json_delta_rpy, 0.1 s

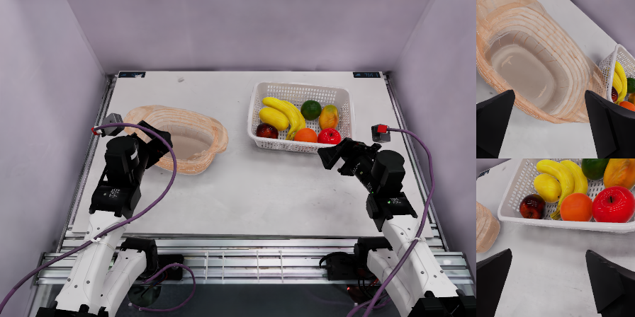R 282 -226 177, 91 33 -23, 18 -85 -49, 84. L 285 274 227, 94 3 -33, 23 -80 56, 84. Camera -204 30 933, 52 2 -85, 0 -100 -2

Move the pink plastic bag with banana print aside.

{"left": {"position": {"x": 1.3, "y": 3.4, "z": -0.1}, "rotation": {"roll": -0.6, "pitch": 3.3, "yaw": 0.9}}}
